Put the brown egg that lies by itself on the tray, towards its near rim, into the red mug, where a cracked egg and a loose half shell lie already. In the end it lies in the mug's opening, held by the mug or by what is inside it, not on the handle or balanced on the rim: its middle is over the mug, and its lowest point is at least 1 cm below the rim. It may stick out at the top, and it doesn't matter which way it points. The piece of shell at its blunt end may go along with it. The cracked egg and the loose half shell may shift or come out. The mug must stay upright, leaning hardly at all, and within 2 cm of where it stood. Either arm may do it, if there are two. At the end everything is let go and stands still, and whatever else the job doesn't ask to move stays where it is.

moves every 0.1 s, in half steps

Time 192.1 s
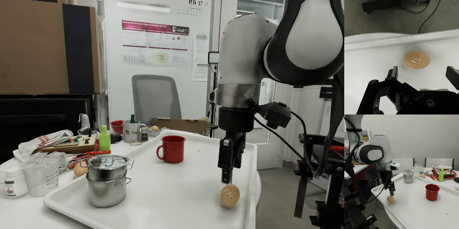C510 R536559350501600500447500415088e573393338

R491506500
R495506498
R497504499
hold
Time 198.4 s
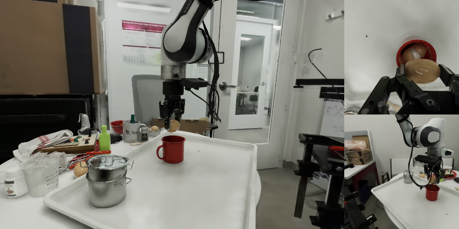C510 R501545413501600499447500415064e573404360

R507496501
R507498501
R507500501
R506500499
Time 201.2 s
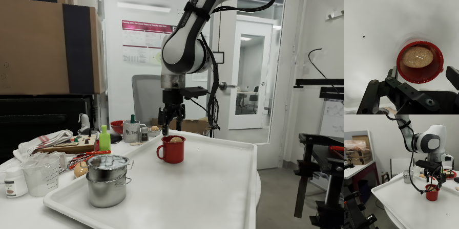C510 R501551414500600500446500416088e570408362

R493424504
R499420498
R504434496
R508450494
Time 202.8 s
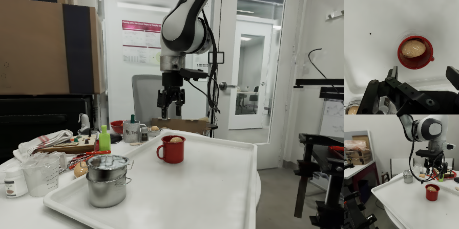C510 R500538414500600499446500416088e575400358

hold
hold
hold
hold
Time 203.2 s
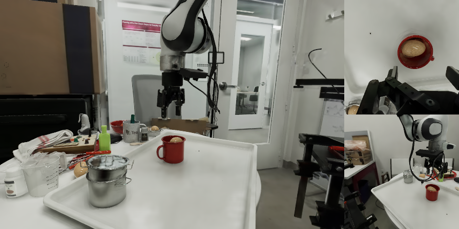C510 R500537414500600499446500416088e575400358

hold
hold
hold
hold
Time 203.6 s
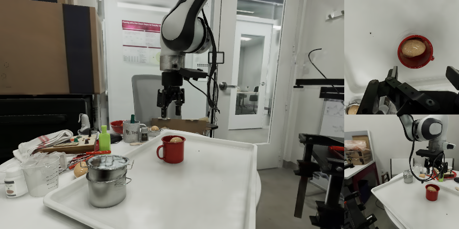C510 R500537414500600500446500416088e575400358

done
